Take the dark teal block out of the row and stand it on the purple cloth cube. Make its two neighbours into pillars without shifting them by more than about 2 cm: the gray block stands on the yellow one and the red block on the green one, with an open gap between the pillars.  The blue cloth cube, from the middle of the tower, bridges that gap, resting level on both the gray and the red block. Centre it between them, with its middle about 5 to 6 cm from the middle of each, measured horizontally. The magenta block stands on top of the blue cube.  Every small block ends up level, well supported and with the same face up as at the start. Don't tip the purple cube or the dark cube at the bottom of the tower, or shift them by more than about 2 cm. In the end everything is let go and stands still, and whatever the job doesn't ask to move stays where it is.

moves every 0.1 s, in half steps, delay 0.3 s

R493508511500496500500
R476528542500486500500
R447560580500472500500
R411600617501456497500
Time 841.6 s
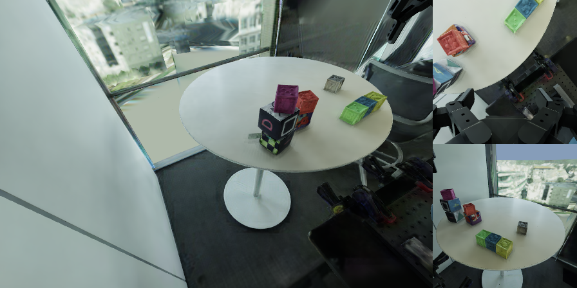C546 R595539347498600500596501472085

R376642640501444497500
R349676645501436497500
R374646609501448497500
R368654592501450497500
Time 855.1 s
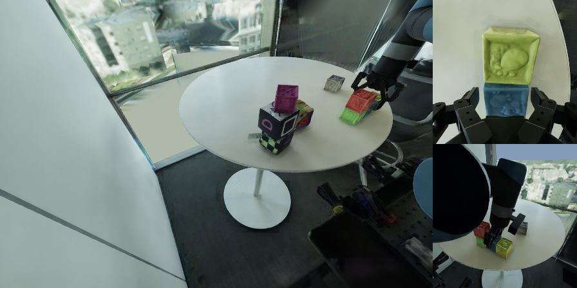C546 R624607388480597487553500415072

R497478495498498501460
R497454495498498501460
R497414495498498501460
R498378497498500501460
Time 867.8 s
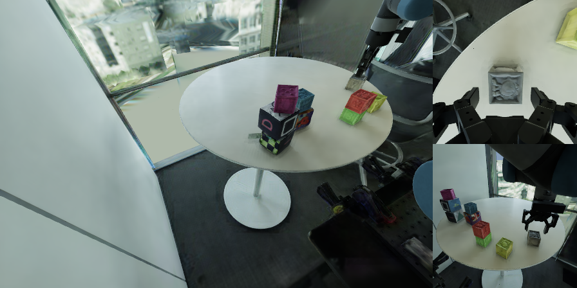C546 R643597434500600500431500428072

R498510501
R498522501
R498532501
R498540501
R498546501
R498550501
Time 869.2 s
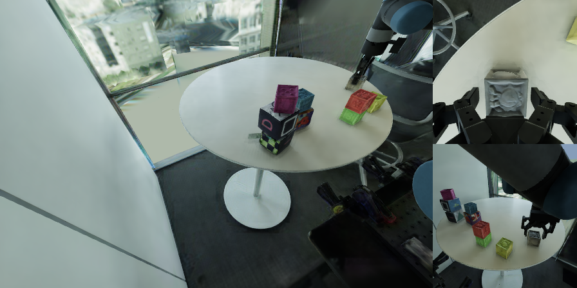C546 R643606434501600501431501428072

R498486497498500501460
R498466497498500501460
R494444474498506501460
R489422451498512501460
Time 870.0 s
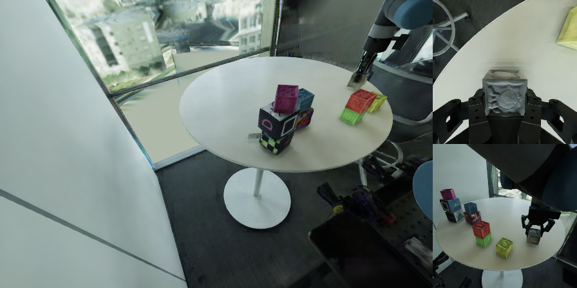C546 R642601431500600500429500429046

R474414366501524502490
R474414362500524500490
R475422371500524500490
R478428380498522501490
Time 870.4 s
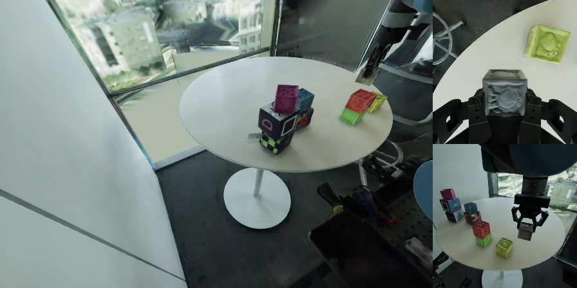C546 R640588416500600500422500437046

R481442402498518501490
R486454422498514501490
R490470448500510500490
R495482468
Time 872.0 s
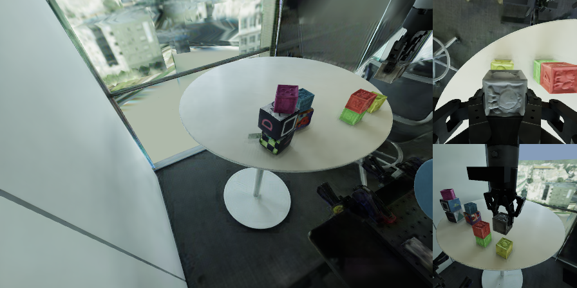C546 R636575394500600500414500448046

R500544500
R498544501
R498544501
R499544503
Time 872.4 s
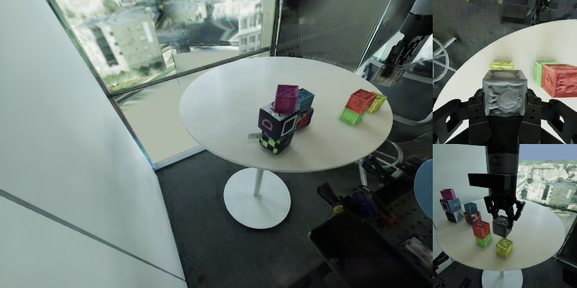C546 R636579394500600500415500448046

R499546503
R499546503
R498546501
R498546501
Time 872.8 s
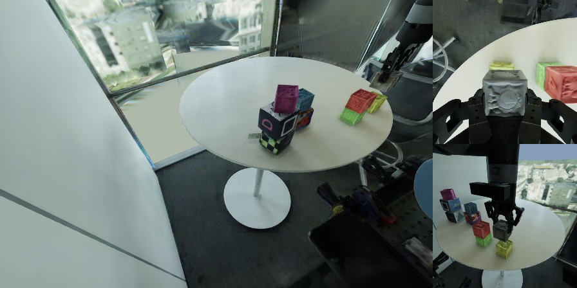C546 R636584394500600500415500448046

R498544501
R498538501
R498532501
R498524501
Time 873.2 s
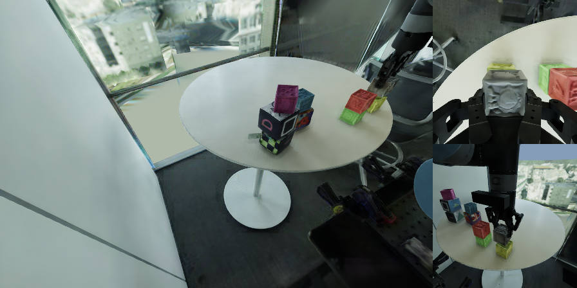C546 R636589394500600500415500448046

R498518501
R498512501500498500526
R498508501500498500526
R498504501500498500526
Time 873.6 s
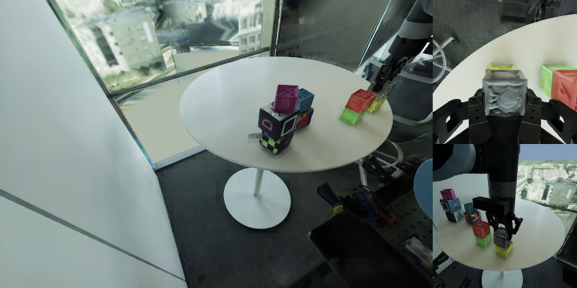C546 R636592394500600500415500448046

R498504501500498500526
R498486501500498500526
R498468501500498500511
R497434499
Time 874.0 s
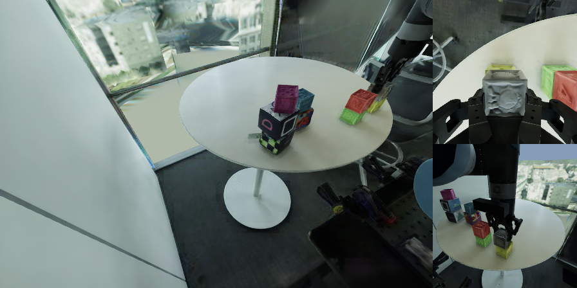C546 R636593394500600500415500447061

R496402500500496500500
R475382494502492499500
R456370484503486501500
R428376473503482501500
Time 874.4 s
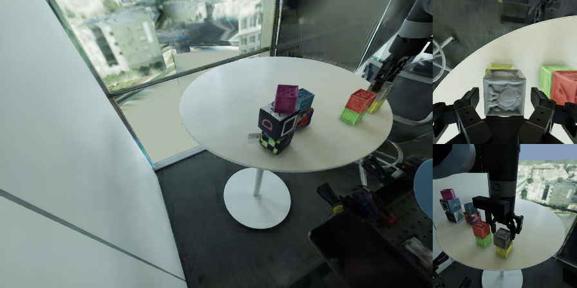C546 R636590393500600499415499447072

R407384464503480501500
R400400461502480499500
R398412461502482499500
R415428466502486499500
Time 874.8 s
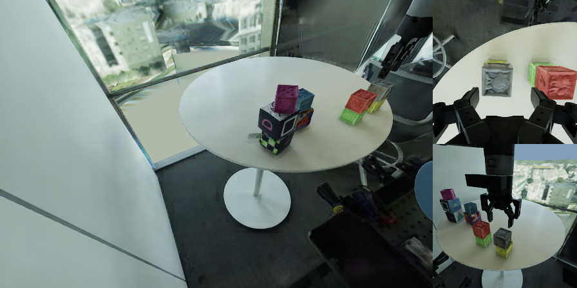C546 R630575391500600499418499442072

R431442473502488499500
R455458483502492499500
R471472490
R484480496
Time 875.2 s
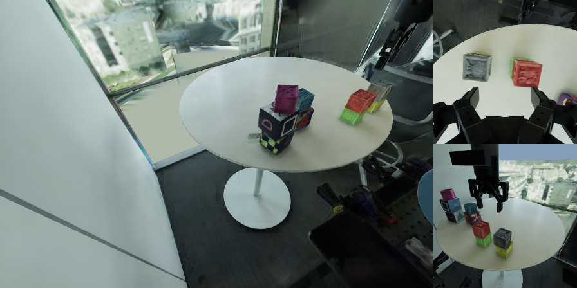C546 R619566387500600499423499436072

R492486498
R496488500
R498490501
R498490501
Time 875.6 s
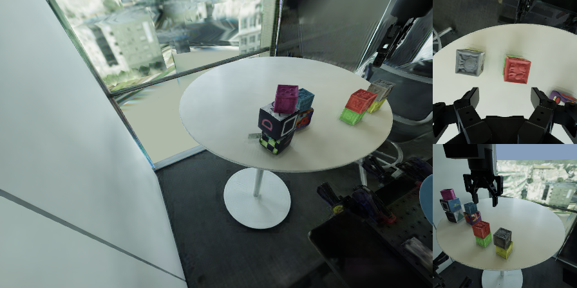C546 R615564385500600499424500435072

R498492501
R500496500
hold
hold
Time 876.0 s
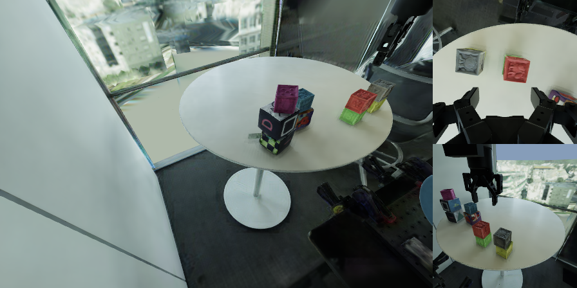C546 R615563385500600500424500435072

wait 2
R488500500498498501500
R452498498498490501500
R397492491498480501500
R334486479500468500500
R275480461500456500500
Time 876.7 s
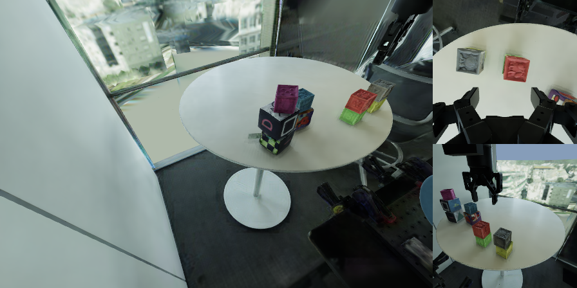C546 R614562385500600500425500434072

R229476435500446500500
R280480442498456501500
R265480416498452501500
R259478391498450501500
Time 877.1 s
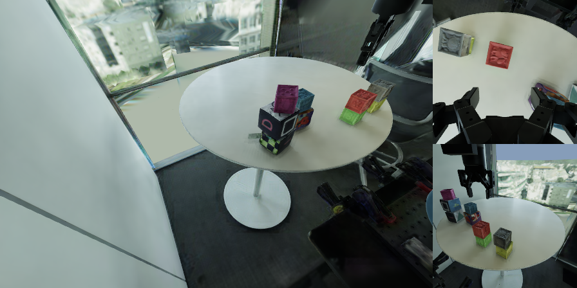C546 R594560383500600500435500424072

R309484408498462501500
R304482388500458500500
R314484378500460500500
R327486377500462500500
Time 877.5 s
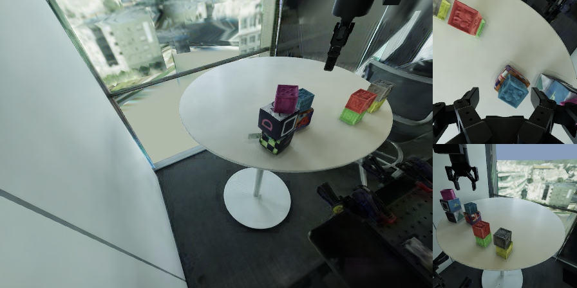C546 R565557373500600500451500413072

R360488392500468500500
R406494423499478498500
R444498452497486499500
R471500475497494499500
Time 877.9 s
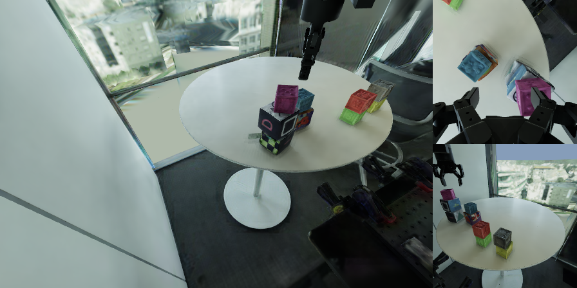C546 R544555359500600501466500406072

R487502489
R492504495
R496504498
R497504499
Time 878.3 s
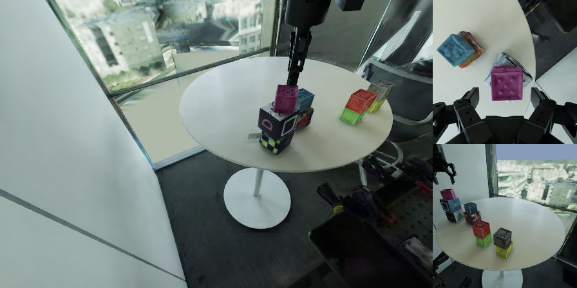C546 R537554353500600500471500404072

hold
hold
hold
hold
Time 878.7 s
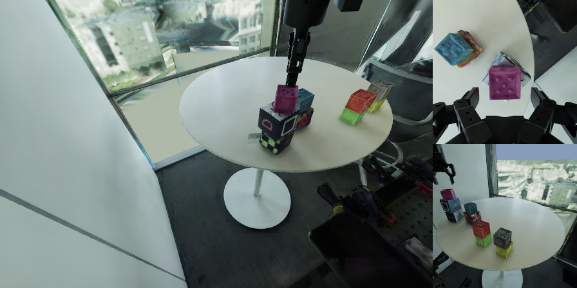C546 R537555353500600499471499404072

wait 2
R500508500502496499500
R500516500502492499500
R500526500502492499500
R500534500500494500500
R502538499
R502540499
R502540499
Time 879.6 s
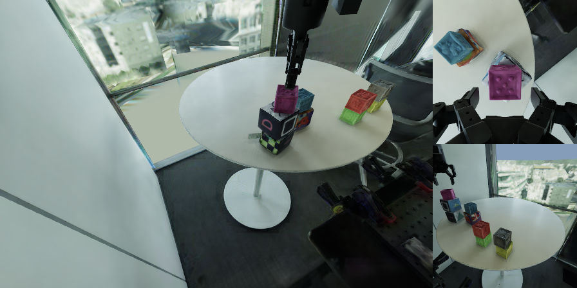C546 R537556353500600500473500404072

R502542499
R502542499
R502542499
R503542498
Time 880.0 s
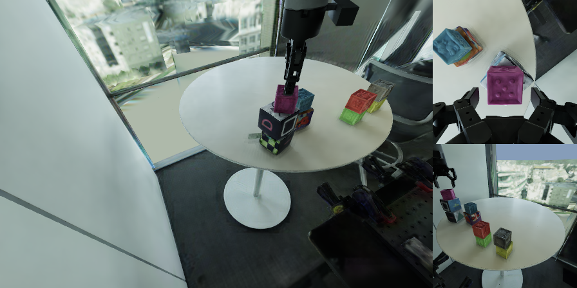C546 R536560353500600500474500403072

R503542498
R503536498
R502532499
R502520499500500500460
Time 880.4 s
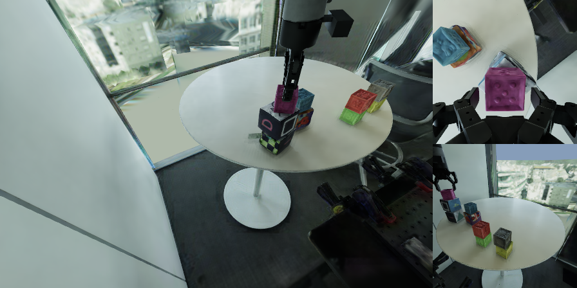C546 R536565353500600500474500403072

R502512499500500500460
R502506499500500500460
R503502498
R508480502500502500460
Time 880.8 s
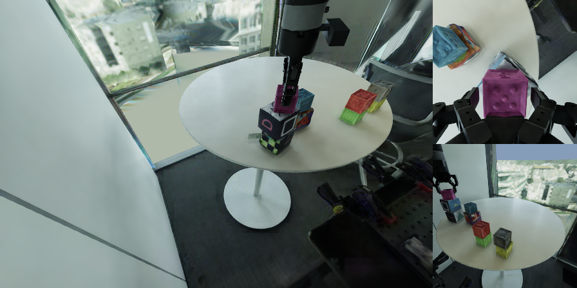C546 R536568353500600500474500403072

R513460506500504500460
R538436529500512500460
R562418549500520500460
R588406571500528500460
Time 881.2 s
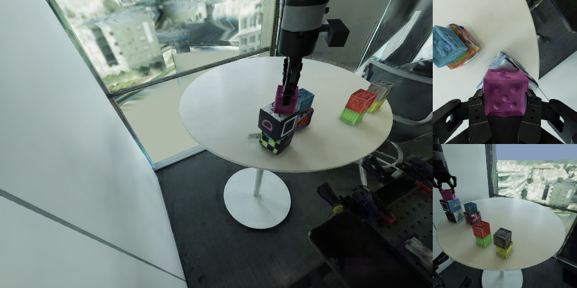C546 R537567353500600500474500403046

R606400586500532500490
R610404588500532500490
R606408586500532500490
R589424573500526500490
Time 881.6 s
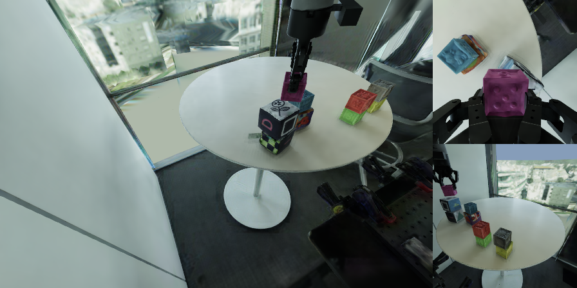C546 R544558359500600500466500406046

R573438557500522500490
R550458538503514501490
R532472523503508501490
R519482512
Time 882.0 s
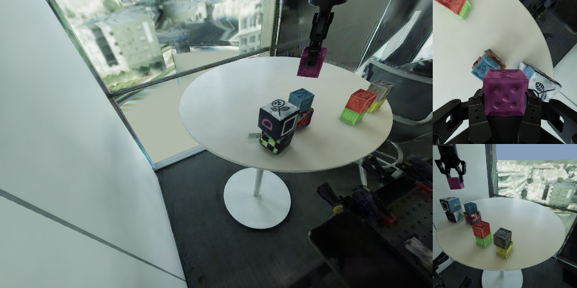C546 R556548369500600499455499411046

R510488506
R506492503
R504494502
R503496501
